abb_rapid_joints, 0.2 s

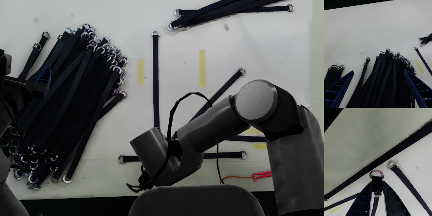R joints -86 -17 107 -103 121 -71 65, 241 -25 45, 14 -12 -98, 61 79 -1, 20. L joints -6 14 33 -126 -137 -83 -63, 431 321 250, 78 -22 -59, -25 -97 2, 102. Camera 144 8 1172, 18 -1 -98, -4 -100 0
T_ROB_R: MoveAbsJ [-86.0,-17.3,106.9,-103.3,121.0,-70.9,65.1], vmax, fine, tool0;
T_ROB_R: g_MoveTo 19.9;
T_ROB_L: MoveAbsJ [-6.1,14.3,32.7,-126.1,-136.5,-83.2,-63.4], vmax, fine, tool0;
T_ROB_L: g_MoveTo 102.2;

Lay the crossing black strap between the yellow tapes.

T_ROB_R: MoveAbsJ [-84.5,-18.5,106.9,-105.9,126.4,-70.7,51.3], vmax, fine, tool0;
T_ROB_R: g_MoveTo 0.0;
